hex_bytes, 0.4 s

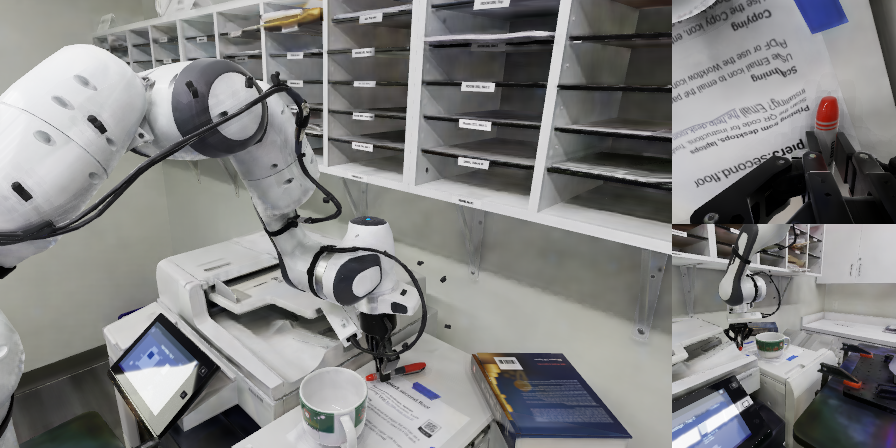R 92 599 795, 10 99 4, -32 0 95, 17. Camera 595, 0 32 95, 100 1 0

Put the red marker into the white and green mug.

9BF6B44D1801A10674FFD
